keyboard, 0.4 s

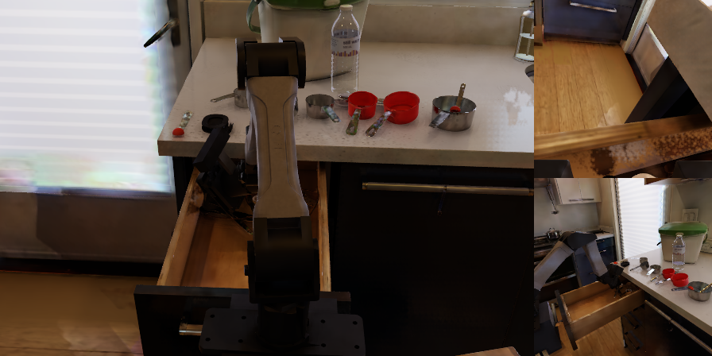R -113 682 1029, -77 44 46, 35 -32 88, 22. Camera 553, 0 52 86, 100 0 0

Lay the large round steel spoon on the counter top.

> w1 x17
